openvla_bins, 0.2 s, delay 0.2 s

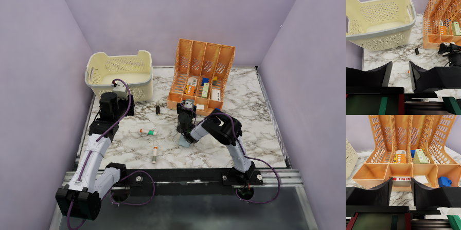R 88 -61 1040, 23 -84 50, 97 18 -14, 52. L -219 -54 858, 13 -55 83, 99 12 -7, 53. Camera 944, 0 -50 -86

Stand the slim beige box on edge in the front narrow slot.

128 128 128 128 129 127 195 128 128 128 128 128 128 155
